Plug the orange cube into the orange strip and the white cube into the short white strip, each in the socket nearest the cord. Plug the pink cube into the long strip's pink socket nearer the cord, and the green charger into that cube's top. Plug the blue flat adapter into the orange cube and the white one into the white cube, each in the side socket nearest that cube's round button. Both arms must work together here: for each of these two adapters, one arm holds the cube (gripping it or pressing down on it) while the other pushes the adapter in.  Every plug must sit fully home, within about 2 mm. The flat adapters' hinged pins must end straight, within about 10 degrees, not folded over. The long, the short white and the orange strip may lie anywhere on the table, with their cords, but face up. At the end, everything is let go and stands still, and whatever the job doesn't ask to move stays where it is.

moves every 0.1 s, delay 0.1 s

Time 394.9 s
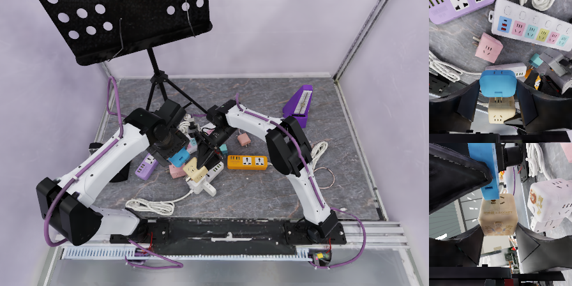C560 R480672322430519432518598509057 L460672339490595530570485570065

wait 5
L502500497500501500490
L505500495500503500490
L505500496
L506500495500503499490
L506500495500503499490
L506500495500503499490
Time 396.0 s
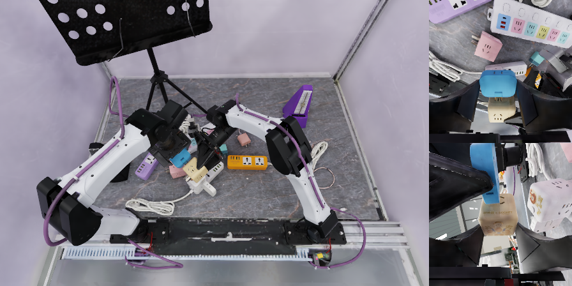C560 R480673322430519432518598509057 L461672339490595530571485569065

L508500494500504499490
L509500493500504499490
L508500494500503499490
L507500495499503498490
L506500495499502497490
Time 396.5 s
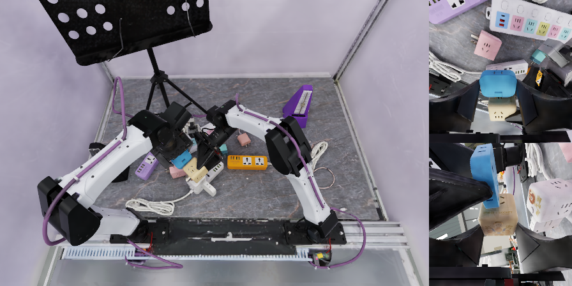C560 R480673323430519432519598509057 L462672338490594531574486566065

L506501495498502497490
L506501495498502497490
L506501495498501497490
L505500496499501497490
L505501496499501497490
L500500500500500500490
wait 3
R500499502 L505501496498501496490
R501500504500501500490 L510502491495502493490
R501500504 L510502491495502493490
R500500504 L509502492496501494490
R499502507503501503490 L513502487492502490490
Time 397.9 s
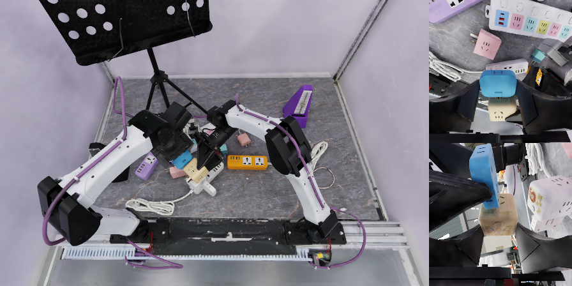C560 R480673322430520431520598507057 L463672337491595531574486566065

R498503511505502504490 L518503481488503485490
R497504514506502506490 L523503474484504481490
R496504516508502507490 L526503471482504478490
R496504517508502507490 L527502471484505480490
R495505518508503508490 L529500467483506480490
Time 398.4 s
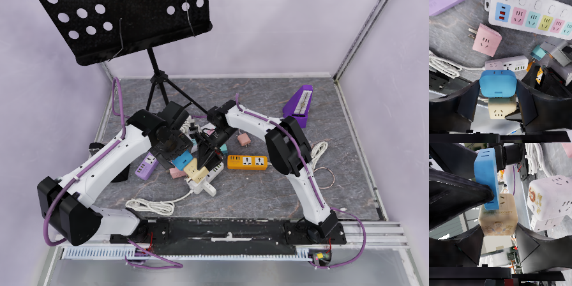C560 R480673322430520431521598508057 L463673337496596526572485567065

R495504520509503509490 L531498464483507481490
R494504521509503510490 L532497462482507480490
R494504522510503510490 L533496460481508480490
R494504523510503510490 L533495459481508480490
R493505524510504511490 L534495457481508479490
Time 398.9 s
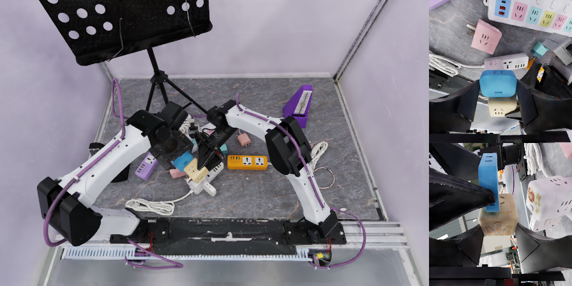C560 R480673322430521431520598509057 L464674336498597525572484567065

R493505525511504511490 L536494455480508478490
R493505525511504511490 L537494454479509478490
R493505525511504511490 L536494455479509479490
R493505525511504511490 L536494455479509479490
R493505525511504511490 L536494455479508478490
R493505525511504511490 L536494455479508479490
R493505525511504511490 L536494455479509479490
R493505525511504511490 L536494455479509479490
R493505525511504511490 L536494455479508478490
R493505525511504511490 L536494455479508478490
R493505525511504511490 L536494455479509478490
R493505525511504511490 L536494455479509479490
R495502511505502506490 L516497479490503489490
R498499497499500501490 L496499504501497499490
R498499498 L497499503500497499516
R498499499 L497499501500497498516
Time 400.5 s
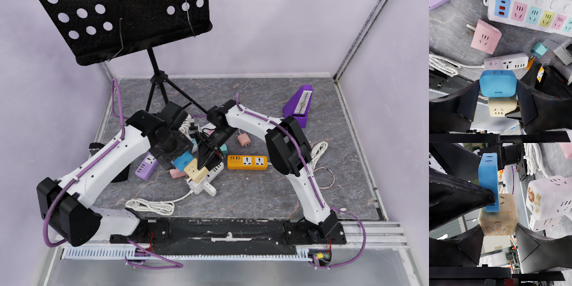C560 R480673322430521431520598509057 L464674336498597525572484567065

L498500500499498498514
R500498499 L496500502
R501498498 L494500503501497502500
R501498498497500499490 L493500504502497502500
R501498498 L492500504502497502500
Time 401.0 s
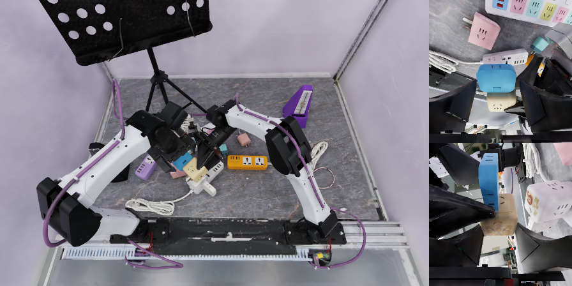C560 R480674323430521432518598511057 L466674335502597522572483567079

R501498498 L493500504502497502500
R501498498 L493500503502497502500
R501499498 L495501502501498502500
L496502501
R510498499502501495490 L498502500
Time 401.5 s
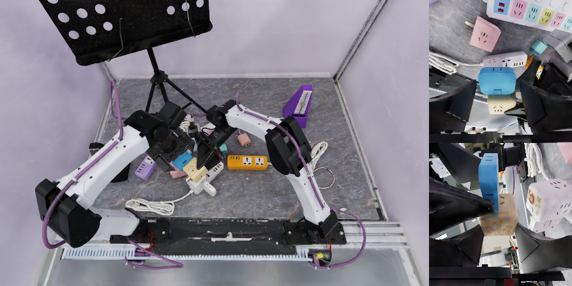C560 R480673323430520432519598509057 L464673335501597524571483568079

R518496499505501490490 L499502500
R537493497511503480490
R553488497517505472490
R566489499521507466490
R571493500523509463490
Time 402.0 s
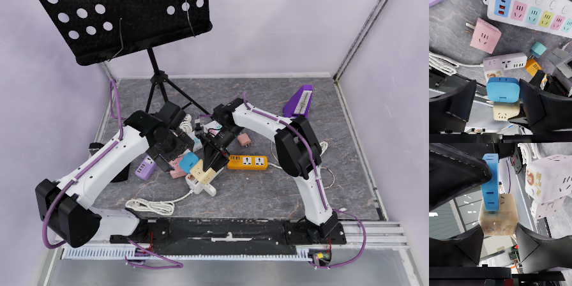C560 R488670320432533434533594513057 L464673336500597525571482569079

R570508505522511460490 L499488493
R569523506520512457490 L499475490
R565533514519514456490 L511472490506510506500
R563538522520516457490 L525473492514521510500
R559540532521518458490 L541487490522531515500
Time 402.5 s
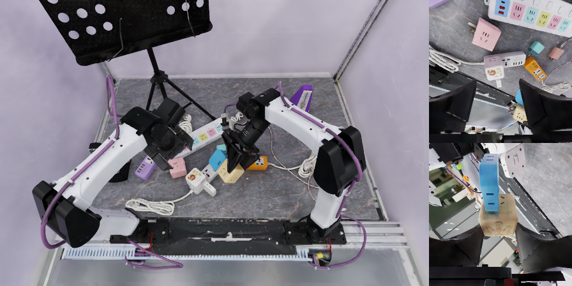C560 R510669320445569453567570524057 L465669335499596527573483566079

R555540539523520459490 L548495492527536517500
R551540548525521461490 L558498498533538516500
R549539554526522462490 L565502501537538515500
R548534556526523465490 L575508501537535512500
R546529556527523468490 L582513500537532510500
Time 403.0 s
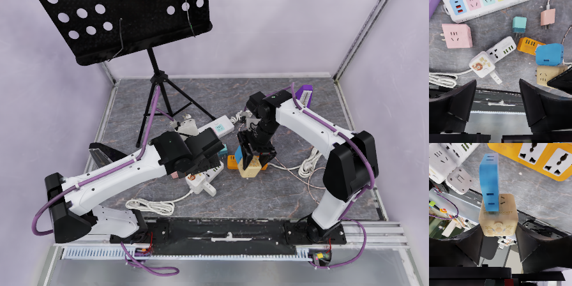C560 R526680329471593476593533517057 L485668327503584555597485519079

R540522548523519473490 L585519499535527506500
R534516541521515478490 L586522497533524503500
R525508532517510484490 L583525490532521501500
R520506524513507488490 L581526482531519499500
R517504519511505490490 L572525473529517497500
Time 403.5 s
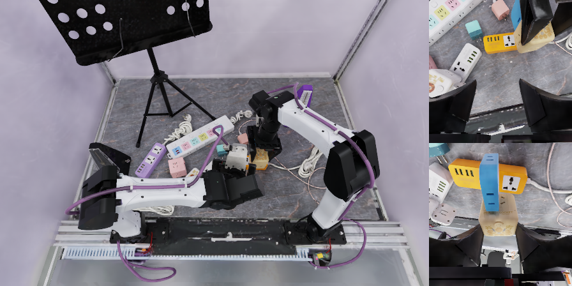C560 R534686339490599493599511504057 L514681322519562576598496479079

R515503517510504492490 L563523468527516496500
R515503516509503492490 L546514474522511495500
R514502515509503492490 L534505480518507494500
R514501514508503493490 L522496490512503494500
R511501512507502494490 L513492497509501495500
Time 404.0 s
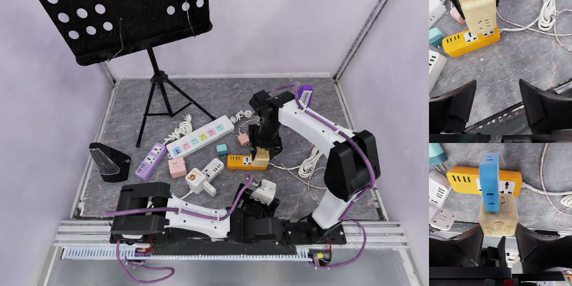C560 R536687341493600497600507502057 L531693310535543583591504459079

R509501508504501495490 L508493500506500497500
R506501505503500496490 L505497499504500499500
R504501502 L504498498503501500500
L503500497503501500500
L503500498
